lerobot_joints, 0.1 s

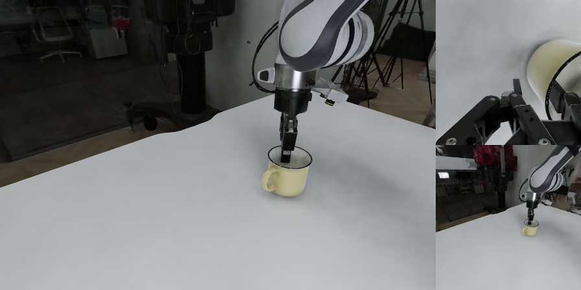R joints -22 44 16 -104 -10 140 -43, 611 -57 58, -10 10 -99, -65 74 14, 37. Camera 288 402 421, 67 -52 -52, -62 -78 -2
{"j1.pos": -22.4, "j2.pos": 44.5, "j3.pos": 16.3, "j4.pos": -103.8, "j5.pos": -9.9, "j6.pos": 140.4, "j7.pos": -43.2, "grip.pos": 42}

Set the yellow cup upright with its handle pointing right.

{"j1.pos": -22.7, "j2.pos": 42.4, "j3.pos": 16.6, "j4.pos": -106.9, "j5.pos": -9.7, "j6.pos": 141.4, "j7.pos": -42.9, "grip.pos": 0}
